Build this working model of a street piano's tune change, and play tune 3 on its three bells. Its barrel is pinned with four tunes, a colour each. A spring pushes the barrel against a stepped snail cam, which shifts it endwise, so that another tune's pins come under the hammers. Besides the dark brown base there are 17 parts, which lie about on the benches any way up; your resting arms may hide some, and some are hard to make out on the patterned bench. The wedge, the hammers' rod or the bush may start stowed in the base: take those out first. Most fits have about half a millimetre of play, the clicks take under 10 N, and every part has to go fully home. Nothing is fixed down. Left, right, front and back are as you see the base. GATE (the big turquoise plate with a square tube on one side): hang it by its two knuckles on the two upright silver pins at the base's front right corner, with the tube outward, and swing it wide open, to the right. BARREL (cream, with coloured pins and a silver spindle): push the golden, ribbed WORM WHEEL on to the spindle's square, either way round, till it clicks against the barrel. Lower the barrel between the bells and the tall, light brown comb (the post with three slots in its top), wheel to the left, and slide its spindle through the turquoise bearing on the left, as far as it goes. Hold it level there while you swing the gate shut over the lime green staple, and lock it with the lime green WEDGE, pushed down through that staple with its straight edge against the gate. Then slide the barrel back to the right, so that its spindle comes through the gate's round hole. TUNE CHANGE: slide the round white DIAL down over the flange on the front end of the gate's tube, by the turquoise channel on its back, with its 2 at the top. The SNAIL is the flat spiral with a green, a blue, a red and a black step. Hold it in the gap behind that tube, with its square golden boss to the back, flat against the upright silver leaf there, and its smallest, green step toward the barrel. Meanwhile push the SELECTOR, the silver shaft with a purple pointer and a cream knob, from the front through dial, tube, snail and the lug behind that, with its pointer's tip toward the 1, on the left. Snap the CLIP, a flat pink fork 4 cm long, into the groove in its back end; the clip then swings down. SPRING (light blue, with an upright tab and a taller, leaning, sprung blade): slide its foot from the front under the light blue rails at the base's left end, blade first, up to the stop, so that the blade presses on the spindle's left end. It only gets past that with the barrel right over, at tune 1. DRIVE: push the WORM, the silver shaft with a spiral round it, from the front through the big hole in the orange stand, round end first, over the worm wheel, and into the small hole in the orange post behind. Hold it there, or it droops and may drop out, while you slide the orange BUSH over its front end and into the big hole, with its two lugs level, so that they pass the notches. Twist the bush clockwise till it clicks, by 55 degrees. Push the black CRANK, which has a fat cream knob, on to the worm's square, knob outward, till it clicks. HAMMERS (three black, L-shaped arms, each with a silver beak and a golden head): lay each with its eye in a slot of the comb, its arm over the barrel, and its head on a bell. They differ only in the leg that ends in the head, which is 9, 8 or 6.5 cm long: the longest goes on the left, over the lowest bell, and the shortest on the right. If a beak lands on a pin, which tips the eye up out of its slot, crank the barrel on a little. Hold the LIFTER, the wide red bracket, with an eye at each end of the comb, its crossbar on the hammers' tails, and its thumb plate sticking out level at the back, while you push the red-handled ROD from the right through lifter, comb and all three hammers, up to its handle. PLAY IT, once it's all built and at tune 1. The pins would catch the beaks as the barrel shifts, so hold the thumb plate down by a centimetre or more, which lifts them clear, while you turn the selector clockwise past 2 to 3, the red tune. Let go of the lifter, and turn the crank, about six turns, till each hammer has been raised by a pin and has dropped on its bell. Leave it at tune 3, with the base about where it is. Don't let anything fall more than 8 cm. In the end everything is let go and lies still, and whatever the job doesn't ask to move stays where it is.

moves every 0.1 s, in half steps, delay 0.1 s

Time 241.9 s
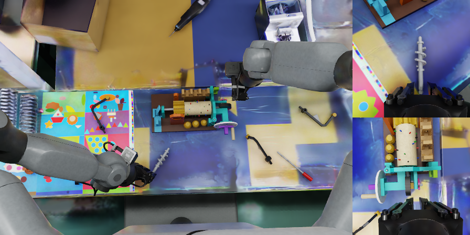C575 R551759336493600498499502600015e592610293 L480782272533594509582476448029e397644279

R529488485501506512500 L502504502502500500471e525488523
R531494485504506510500 L498500500500500502482
R525494489502506508500 L496500500500500502491
R518496491502506506500 L496500500500500500491
